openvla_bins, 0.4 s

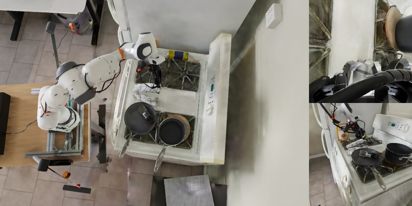R 28 -114 1450, 24 83 50, -7 53 -84, 38. Camera 1457, 0 -27 -96

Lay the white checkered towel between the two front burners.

128 129 132 127 128 127 0
